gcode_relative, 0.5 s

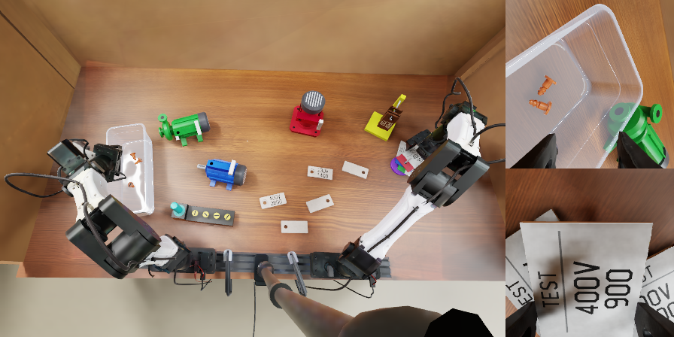R 367 -521 45, 0 1 -100, -85 -53 -1, 63. L 302 469 143, 69 7 -73, 70 -32 63, 37. Camera -37 23 930, 36 2 -93, 4 -100 -1

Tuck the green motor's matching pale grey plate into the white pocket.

T1 G91 G1 X-1.0 Y0.4 Z33.2 A0.4 B0.7 C0.0 S79.8
T2 G91 G1 X-28.3 Y-58.7 Z9.6 A6.0 B3.8 C-16.7 S43.6
